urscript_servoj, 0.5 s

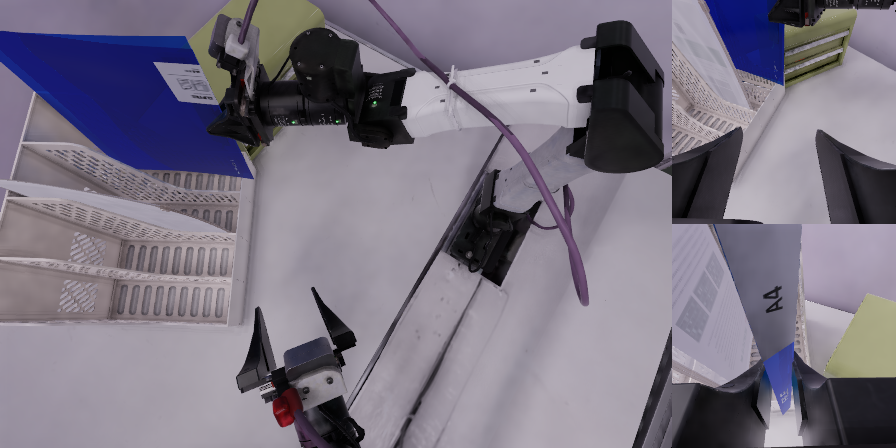R joints 18 87 58 23 -11 3, 448 -117 268, 86 49 -11, 49 -87 -7, 16. L joints -65 52 34 15 -28 0, 213 41 276, 80 -60 -4, -60 -80 -3, 69. Camera 150 21 736, 14 -21 -97, -85 -53 -1
servoj([0.3215, 1.5167, 1.0074, 0.3998, -0.1867, 0.0487]) # right
rq_move(209) # right
servoj([-1.1403, 0.9022, 0.5905, 0.2651, -0.4958, 0.0063]) # left
rq_move(53) # left

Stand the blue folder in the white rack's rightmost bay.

servoj([0.3230, 1.5419, 1.0258, 0.4913, -0.1755, 0.0439]) # right
rq_move(255) # right
servoj([-1.1406, 0.9035, 0.5908, 0.2573, -0.4949, 0.0022]) # left
rq_move(51) # left
